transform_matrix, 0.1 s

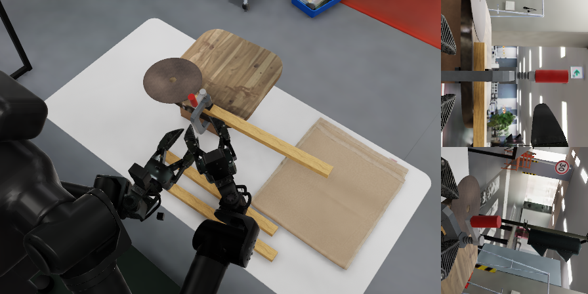R 440 -116 293, 53 85 -3, 84 -51 20, 49. L 444 -64 185, 98 9 16, 9 -100 0, 48. Camera -68 -611 1270, 41 35 -84, 64 -77 -1
right matrix: -0.157 0.836 0.525 0.440 0.129 -0.510 0.851 -0.116 0.979 0.202 -0.028 0.293; gripper: 0.049
left matrix: -0.161 0.089 0.983 0.444 -0.016 -0.996 0.088 -0.064 0.987 -0.001 0.162 0.185; gripper: 0.048

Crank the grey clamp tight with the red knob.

right matrix: -0.166 0.842 0.514 0.459 0.130 -0.498 0.858 -0.083 0.977 0.209 -0.026 0.316; gripper: 0.048
left matrix: -0.168 0.091 0.982 0.466 -0.018 -0.996 0.089 -0.064 0.986 -0.002 0.169 0.192
